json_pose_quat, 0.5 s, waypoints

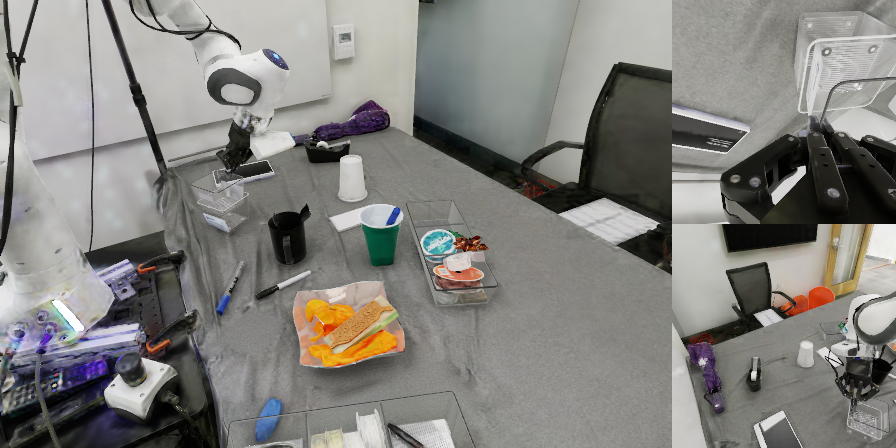R 385 278 132, -39 35 -85, -83 -53 17, 2. Camera 242 -737 606, 33 76 -56, 90 -44 -6
{"arm": {"position": [0.385, 0.278, 0.132], "rotation": [0.054, -0.832, 0.483, 0.267], "gripper": 0.002}}

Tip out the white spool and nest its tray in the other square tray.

{"arm": {"position": [0.388, 0.281, 0.101], "rotation": [0.065, -0.833, 0.483, 0.260], "gripper": 0.000}}
